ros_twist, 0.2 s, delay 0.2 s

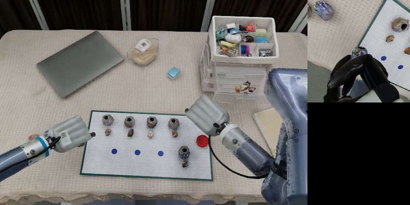R 346 -158 161, 16 -2 -99, 64 76 9, 31, tips -16 96 114, -31 126 134, -30 80 81, -46 82 72, -61 84 62. L 307 224 89, -2 0 -100, 45 -89 -1, 34, tips 22 97 113, 42 129 131, 35 83 75, 52 79 71, 66 78 58. Camera 9 -4 871, 49 -1 -87, 0 -100 1

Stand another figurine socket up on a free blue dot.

right_twist: {linear: {x: 0.109, y: -0.054, z: 0.074}, angular: {x: -0.06, y: 0.07, z: -1.33}}
right_gripper: {position: 0.037}
right_thumb: {thumb_x: 0.000, thumb_y: 0.000, thumb_z: 0.000}
right_index: {index_x: 0.000, index_y: 0.000, index_z: 0.000}
right_middle: {middle_x: 0.000, middle_y: 0.000, middle_z: 0.000}
right_ring: {ring_x: 0.000, ring_y: 0.000, ring_z: 0.000}
right_little: {little_x: 0.000, little_y: 0.000, little_z: 0.000}
left_twist: {linear: {x: -0.012, y: -0.282, z: 0.000}, angular: {x: 0.00, y: -0.01, z: 0.03}}
left_gripper: {position: 0.000}
left_thumb: {thumb_x: 0.000, thumb_y: 0.000, thumb_z: 0.000}
left_index: {index_x: 0.000, index_y: 0.000, index_z: 0.000}
left_middle: {middle_x: 0.000, middle_y: 0.000, middle_z: 0.000}
left_ring: {ring_x: 0.000, ring_y: 0.000, ring_z: 0.000}
left_little: {little_x: 0.000, little_y: 0.000, little_z: 0.000}
